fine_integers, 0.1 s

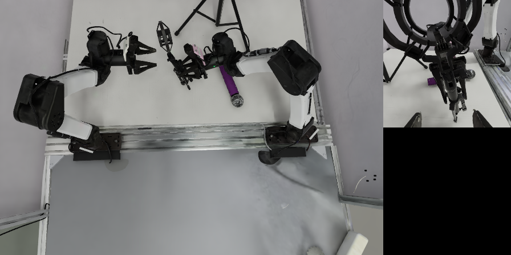R 254 39 137, -18 96 -22, -97 -13 22, 39. L 271 140 211, 4 -99 -12, -100 -4 4, 56. Camera -167 13 990, 22 0 -98, -4 -100 0
25381,3907,13679,-13988,14712,13590,3943,27062,13988,21118,13494,-12460,11424,5605

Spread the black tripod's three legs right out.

26063,4688,16980,-13977,12094,14274,0,27135,13102,21994,12522,-12444,11470,5542
